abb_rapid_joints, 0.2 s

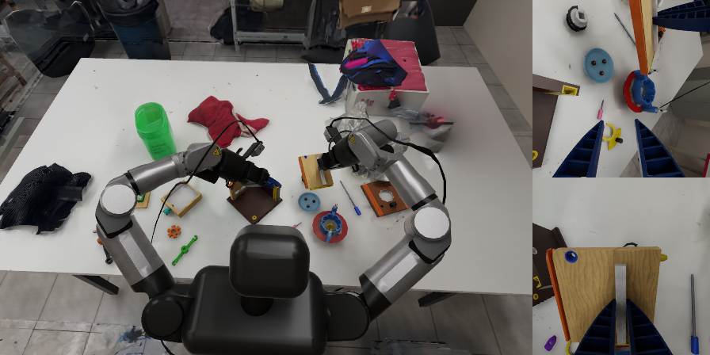R joints -114 -76 86 -80 60 -76 101, 488 -199 183, 29 31 -90, 35 -91 -20, 11. L joints 57 154 77 -94 -20 -46 -99, 403 -32 190, 5 -76 -65, -33 -63 70, 33. Camera -130 -32 1051, 55 3 -83, 5 -100 0
T_ROB_R: MoveAbsJ [-114.0,-76.2,85.7,-79.5,59.8,-75.5,101.3], vmax, fine, tool0;
T_ROB_R: g_MoveTo 10.6;
T_ROB_L: MoveAbsJ [57.0,153.6,76.8,-94.3,-19.9,-45.6,-98.5], vmax, fine, tool0;
T_ROB_L: g_MoveTo 33.0;

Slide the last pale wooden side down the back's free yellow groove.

T_ROB_R: MoveAbsJ [-112.4,-77.3,84.7,-81.5,57.5,-73.5,100.4], vmax, fine, tool0;
T_ROB_R: g_MoveTo 0.0;
T_ROB_L: MoveAbsJ [57.7,154.7,77.1,-93.2,-18.8,-46.4,-98.9], vmax, fine, tool0;
T_ROB_L: g_MoveTo 34.2;
